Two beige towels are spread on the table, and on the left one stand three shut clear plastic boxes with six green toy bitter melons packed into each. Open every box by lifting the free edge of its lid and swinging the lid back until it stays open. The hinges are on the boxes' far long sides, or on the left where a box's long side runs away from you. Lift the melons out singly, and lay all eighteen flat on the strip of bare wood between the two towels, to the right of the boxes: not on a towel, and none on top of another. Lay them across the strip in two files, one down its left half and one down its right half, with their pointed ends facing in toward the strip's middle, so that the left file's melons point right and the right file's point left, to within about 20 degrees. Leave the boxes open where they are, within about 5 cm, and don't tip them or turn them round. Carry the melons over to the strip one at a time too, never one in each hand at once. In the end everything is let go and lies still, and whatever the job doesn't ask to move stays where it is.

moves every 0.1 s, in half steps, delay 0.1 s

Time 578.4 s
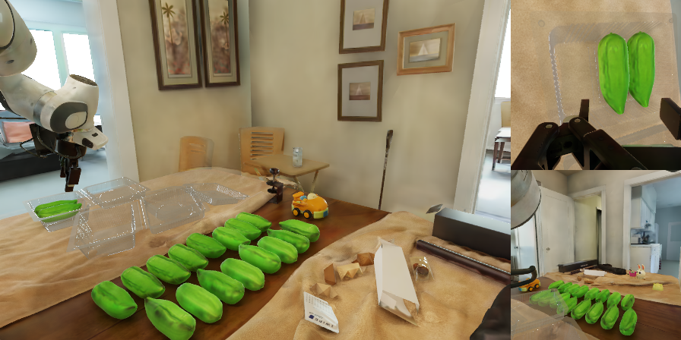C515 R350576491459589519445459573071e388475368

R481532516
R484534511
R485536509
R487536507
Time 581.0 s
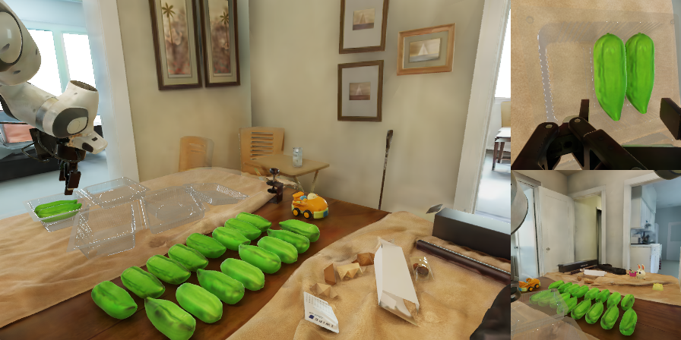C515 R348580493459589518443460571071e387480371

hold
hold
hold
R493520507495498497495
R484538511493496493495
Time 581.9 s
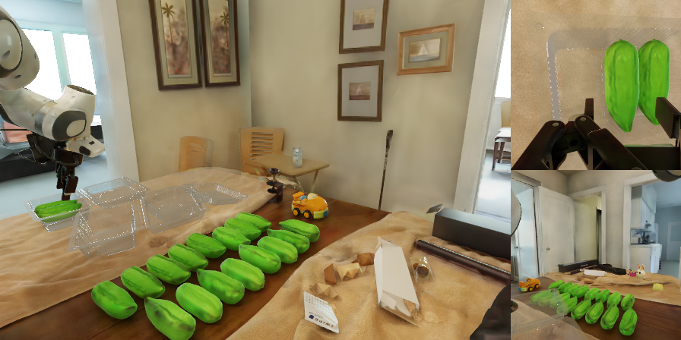C515 R345586492462592512440466572063e386483373

R469572537
R474562536
R476558535
R474560534
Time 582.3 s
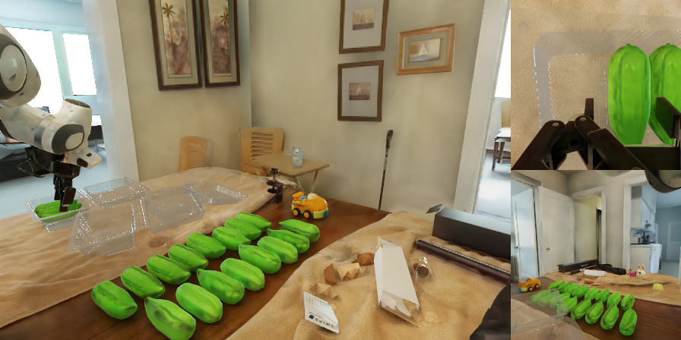C515 R341596493463592510439468572063e383490376

R480548533
R484534532
R489522529
R493518526
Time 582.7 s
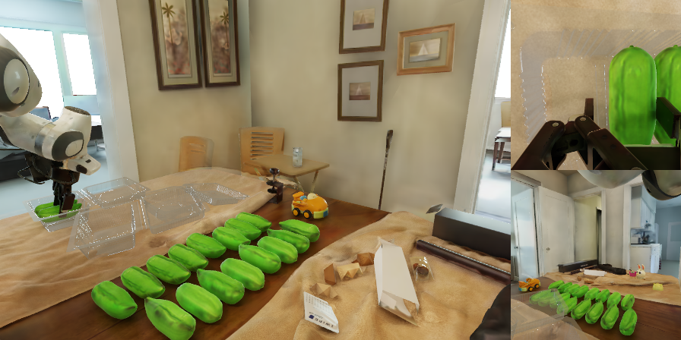C515 R339600494463592509438468572064e382495378

R493516526
R494514524
R494514522504502499460
R495508517504502499460
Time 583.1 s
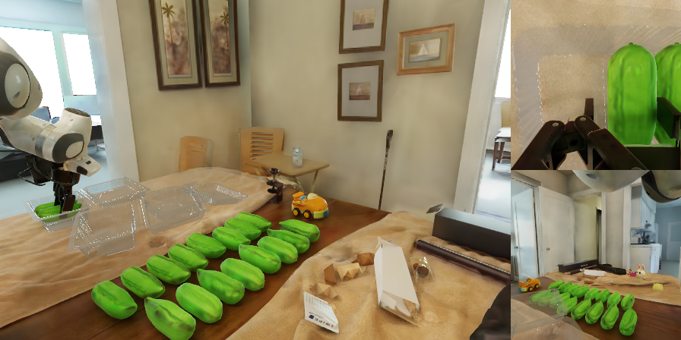C515 R339602495463592510439468572062e381496379

R496502513502502502460
R501500506500500500460
R504502501500500500460
R504502497500500500460
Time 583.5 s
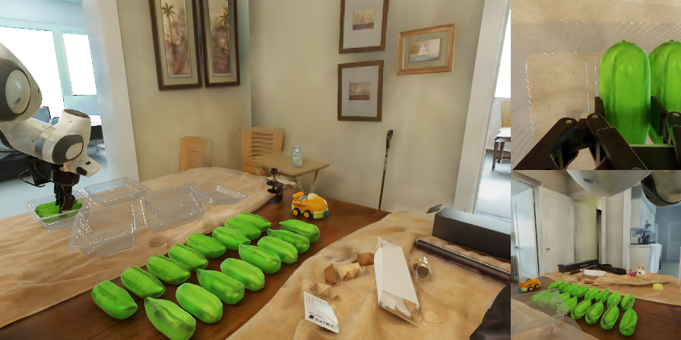C515 R338602497463592512439466572047e381498379

R503502495500500500460
R503502495
R503502495
R503502495
R503502495
R505492493
R508484490
R510474488
R511464486
R513456481
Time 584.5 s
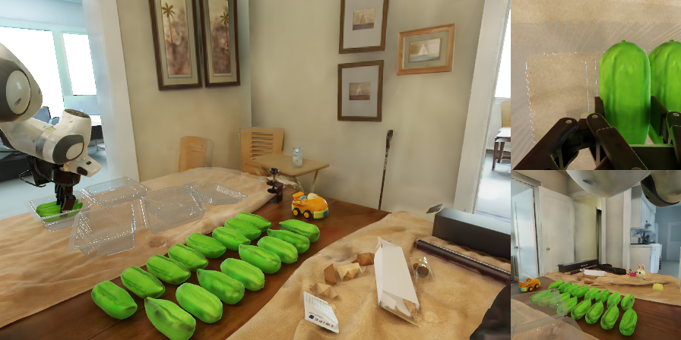C515 R339602498463592512439466572047e381498379

R510448480
R509434474
R510424469
R515402460
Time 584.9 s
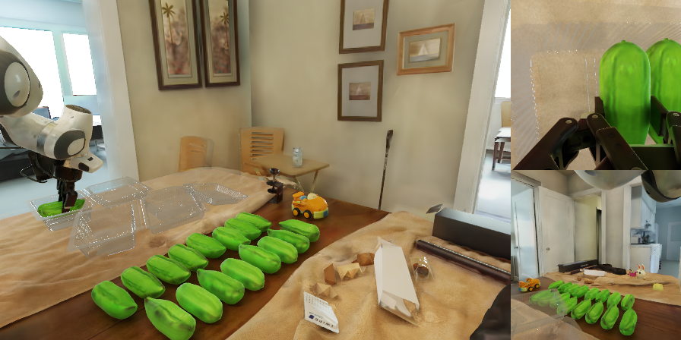C515 R341598497464592513440466572047e382495378

R517382452
R511402453
R504430456495496503490
R496458460495496503490
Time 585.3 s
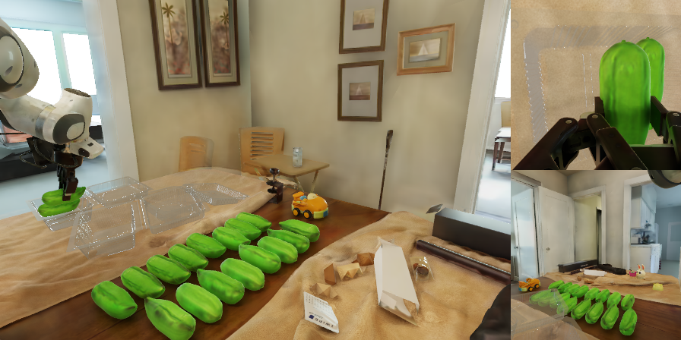C515 R344586496464592514439465572047e383487375

R491478467495498503490
R490484471495498503490
R489480478495498505490
R490478482
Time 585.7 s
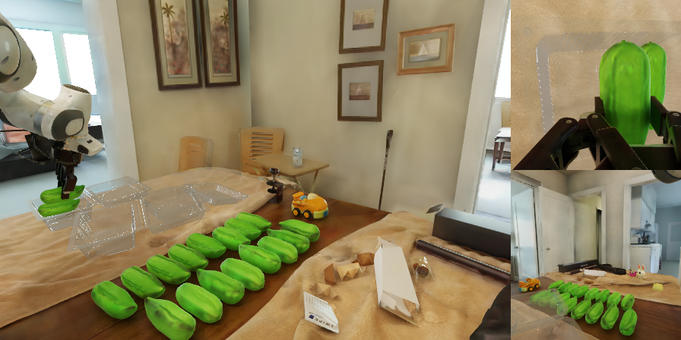C515 R345585493465593513439467572047e384484373

R491478487
R492484491
R495494497
hold
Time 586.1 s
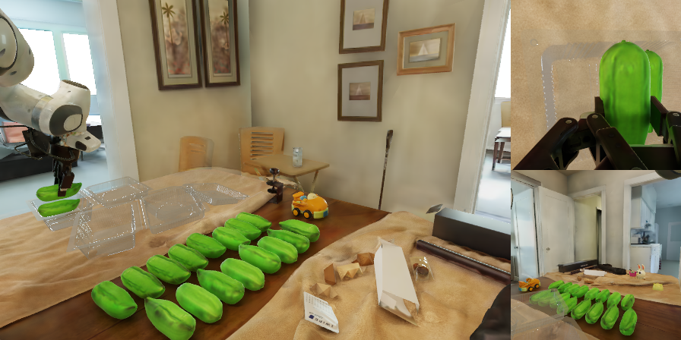C515 R344582491463592511439467572046e384482372

R498506502
R499506504
R499504504
R499502506
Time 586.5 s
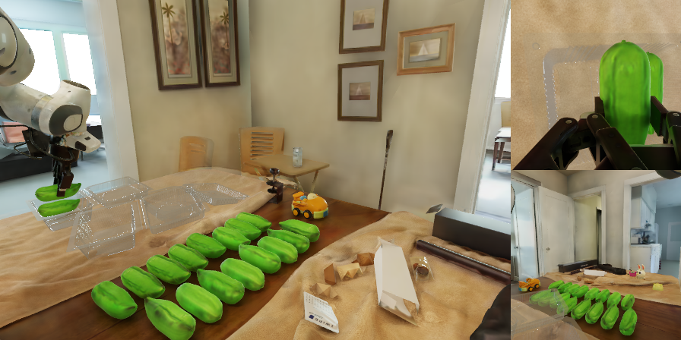C515 R344582491463592511440467573046e384481372

R499502506
R499502506
R499502506
R499502506
R499502506
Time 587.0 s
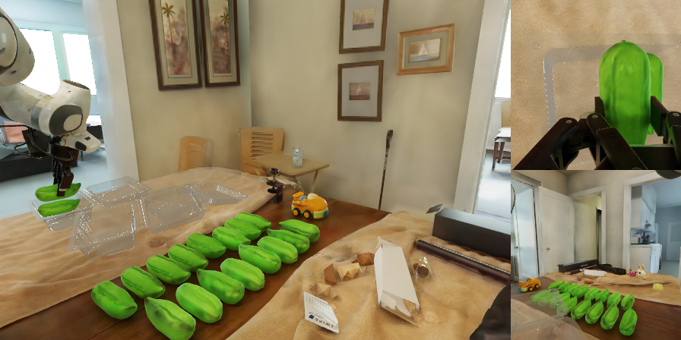C515 R344582491463592511439467572046e384481372

R499502506
R499502506
R499502506
R499500506
R499500506
R499500504
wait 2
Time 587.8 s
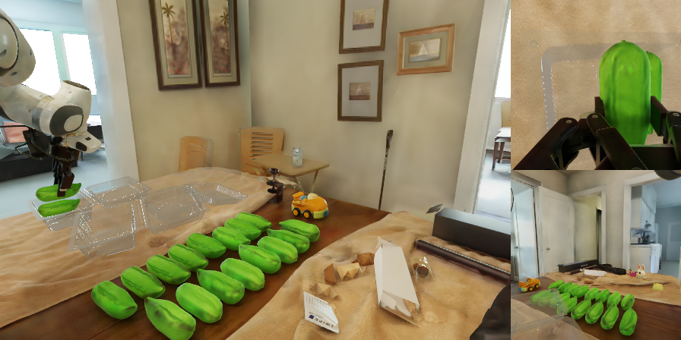C515 R344582491462592511439467572046e384482372

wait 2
R513500483503494495490
R527500464505488493490
R545500440504480489490
R561498417504476487490
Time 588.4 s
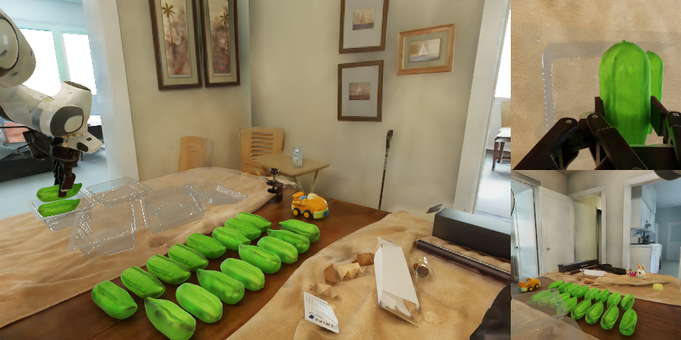C515 R345583491463592511436466569046e385481372

R570492402505474485490
R572488392505472483490
R573486386504470481490
R573488384504470481490
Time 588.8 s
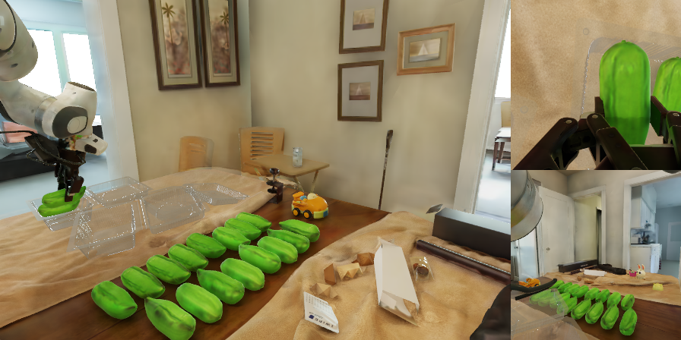C515 R353584483465593509427467560046e388475367

R573488384504470481490
R575490383504470479490
R575490385504470479490
R575490385504468481490
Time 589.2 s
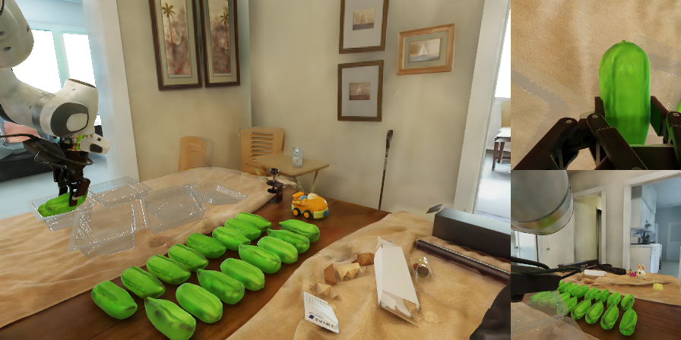C515 R362583471469595506417470547046e391467360

R573490386504468481490
R573490388504470481490
R574488389504470481490
R574488389504468481490
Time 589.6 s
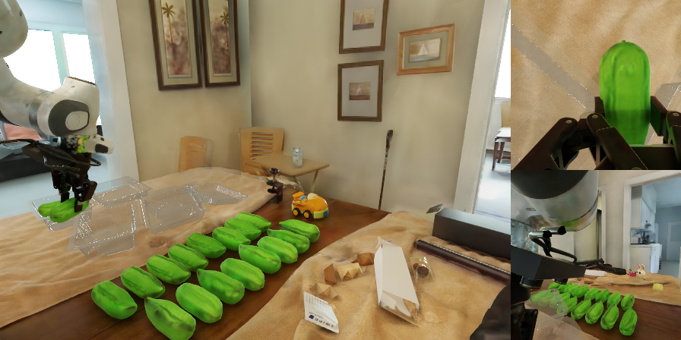C515 R371584458474596504409474534046e393460353

R572488392504468481490
R572488392504468481490
R572488392502468481490
R573488394502468481490
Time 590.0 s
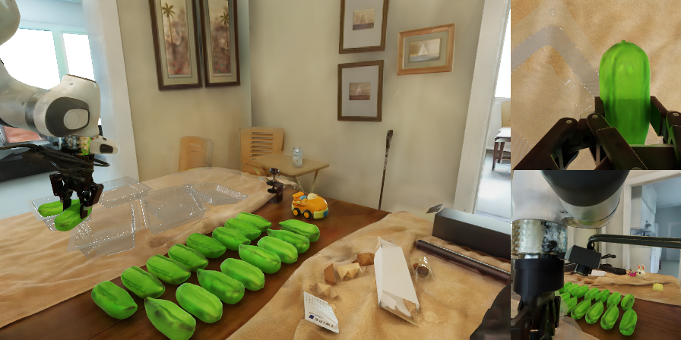C515 R381584446479598502404479519046e394455345

R575488393503468483490
R575486395503468483490
R575486395503470483490
R577486397502470481490
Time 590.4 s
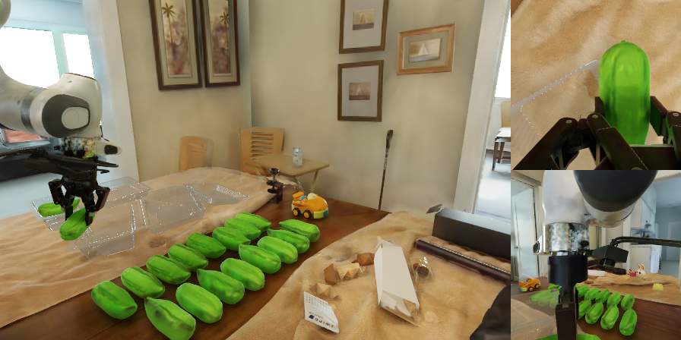C515 R389584434483599499401484503046e394451338

R577488397502468481490
R575488397502468481490
R575488397501468484490
R575488397501468484490
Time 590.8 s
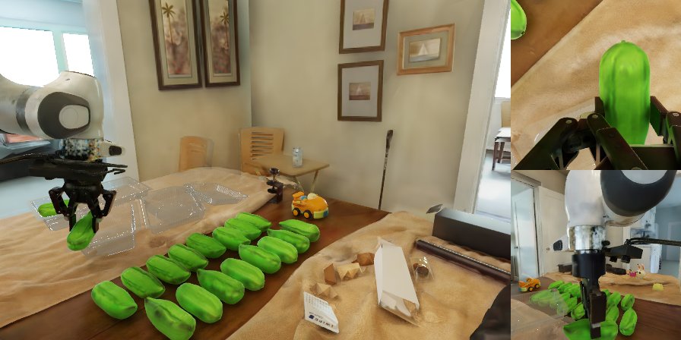C515 R399584422489599497401489488046e394448330

R574488400501468484490
R574490400501468484490
R574490400501468484490
R572490402501468485490
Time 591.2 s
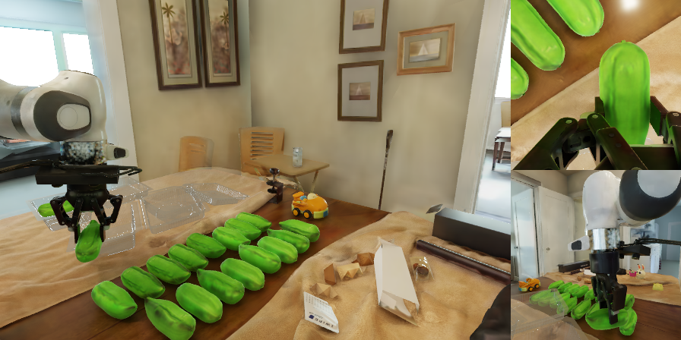C515 R408584410494600494404493473046e393445323

R572490402499468486490
R570490402499468486490
R571492404499468486490
R569492405499468486490
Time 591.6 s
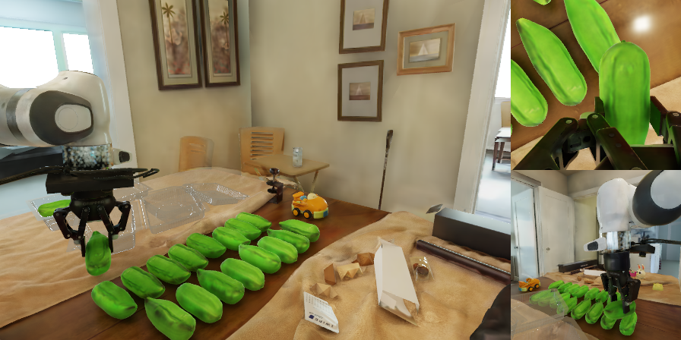C515 R418585398499600492409496459046e392444317

R569492405499468486490
R567492405500468488490
R565494406498468488490
R565494408498468488490
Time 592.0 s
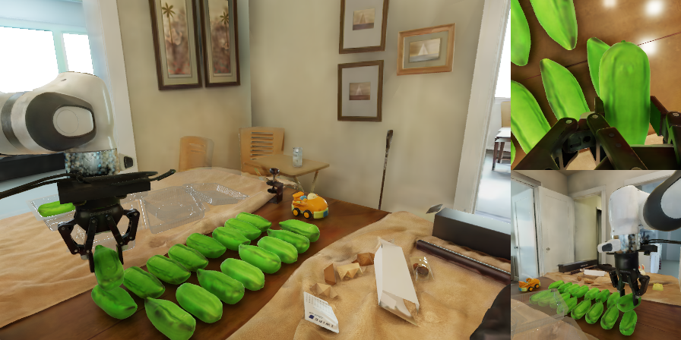C515 R428586386505599489416498445046e391443311

R564494410498468488490
R564500410498468488490
R562508412498468488490
R561512415498470490490
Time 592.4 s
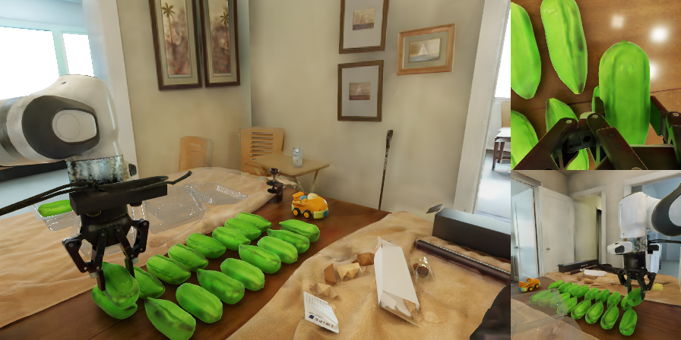C515 R438587374510599487426499433046e391442306

R552526422498474492490
R544534434498478492490
R531532451499484494490
R520538467501488496490
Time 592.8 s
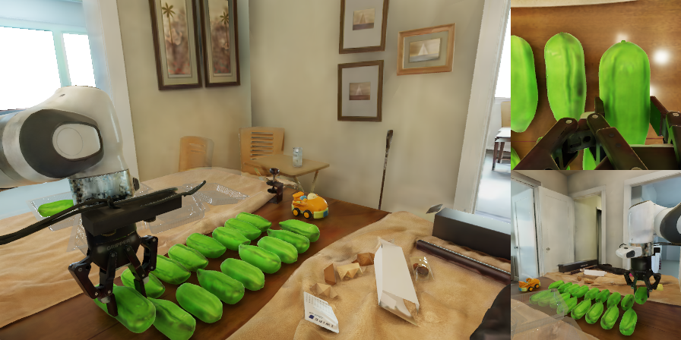C515 R446591364515598486434499425046e393443305

R515540481502492498490
R511538486502494498490
R508528488
R508524490
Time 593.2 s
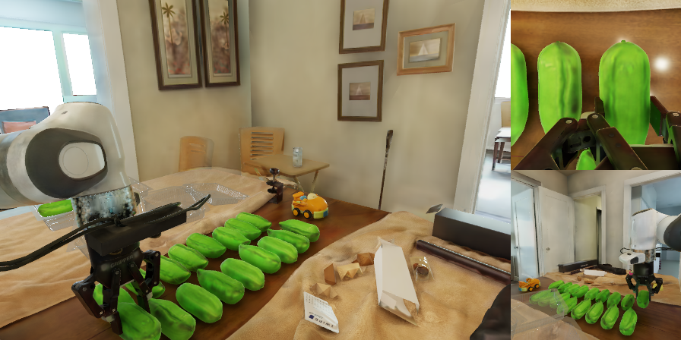C515 R447597361515598486438499422046e396443309

R509520494
R509518496503504495490
R509518496503504495490
R511518496
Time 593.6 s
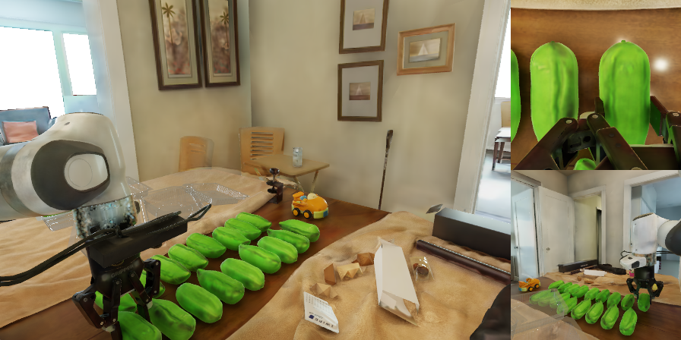C515 R447600360515598486438499421046e399444312

R512518498
R512514498
R510508498
R510502500
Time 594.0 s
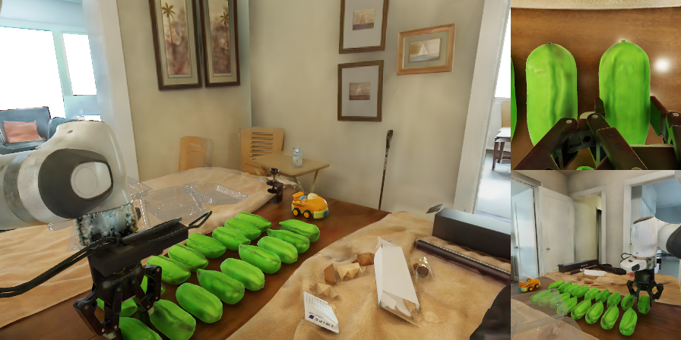C515 R448603360515598486438499421046e402444314

R508498500501502496514
R508498500503502495509
R508498498503502495509
R505498497
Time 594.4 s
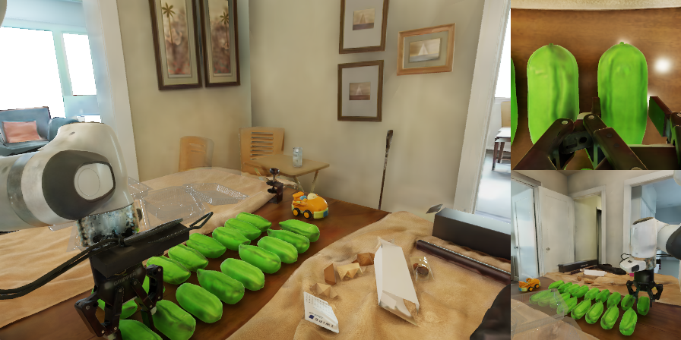C515 R449603360516598487438499421053e402445315

hold
hold
hold
R496500499
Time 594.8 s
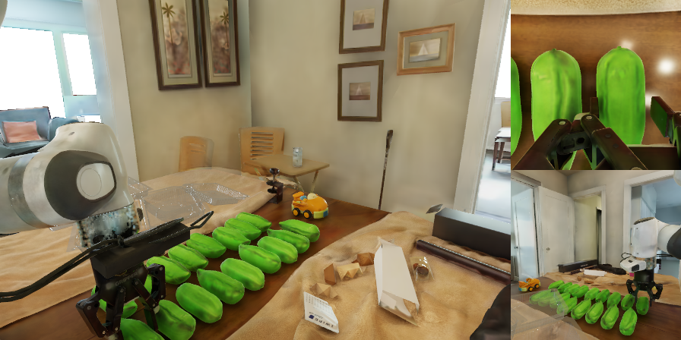C515 R450603360517598487437501422055e402445315

R496500499
R496500499
R496500499
hold
hold
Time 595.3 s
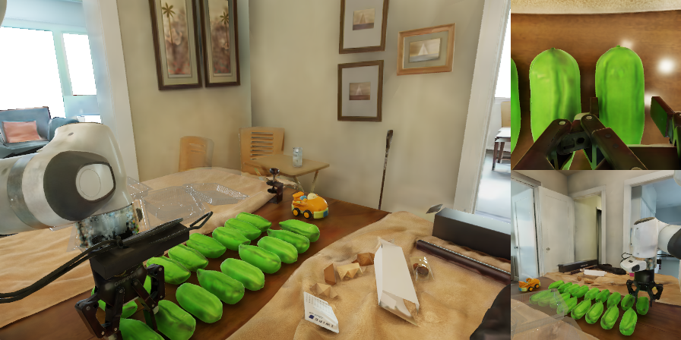C515 R449603360517598487437501422055e402445314

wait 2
R496476503
R491454506
R474422525502506502500
R455394542503510504500
R436406560505514507500
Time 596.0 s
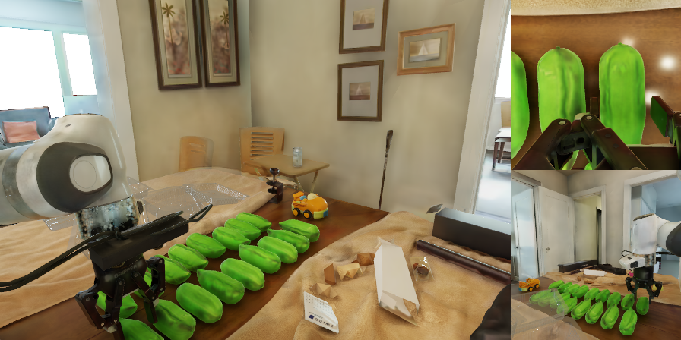C515 R449598362517598488435502424055e399444311

R428428569508518509500
R428454569506520511500
R430476571506524511500
R433488574505528513500
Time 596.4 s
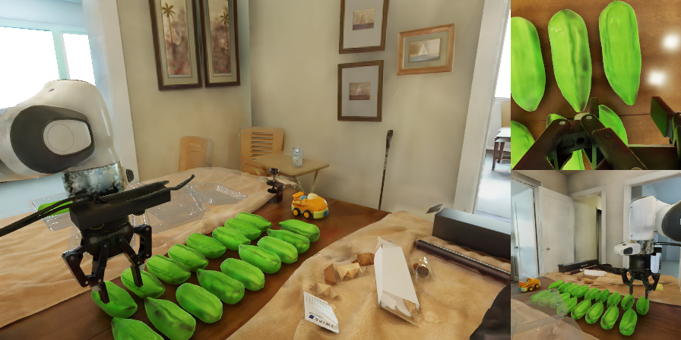C515 R440588372513599492428504431055e391442304

R432492579505528513500
R433498583503530514500
R432502587503530514500
R432504589503530516500
